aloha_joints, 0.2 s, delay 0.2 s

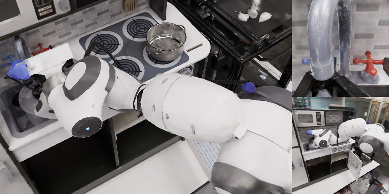R joints 32 44 -23 -74 -104 158 -52, 885 219 584, 96 -19 -20, -20 -98 -1, 78. Camera 163 470 1344, 43 -40 -81, -68 -73 0
[0.563, 0.774, -0.394, -1.290, -1.824, 2.760, -0.914, 0.90]

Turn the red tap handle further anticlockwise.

[0.546, 0.802, -0.392, -1.249, -1.827, 2.771, -0.918, 0.90]
